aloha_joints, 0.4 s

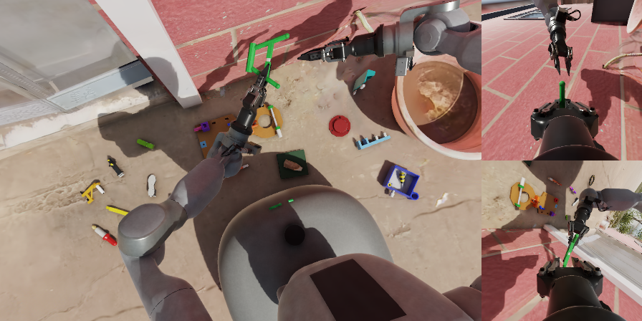R joints 43 36 -108 82 -54 19 36, 557 -154 400, 30 82 -50, -38 58 72, 31. L joints 11 -67 79 -62 10 -3 -68, 568 -63 366, 67 -64 37, 7 -45 -89, 12. Camera 312 99 1142, 5 -2 -100, -32 -95 0
[0.191, -1.167, 1.380, -1.090, 0.171, -0.061, -1.188, 0.12, 0.748, 0.623, -1.890, 1.439, -0.944, 0.333, 0.624, 0.32]

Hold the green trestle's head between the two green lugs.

[0.279, -1.224, 1.268, -1.088, 0.172, 0.018, -1.227, 0.00, 0.757, 0.629, -1.860, 1.453, -0.792, 0.377, 0.527, 0.33]
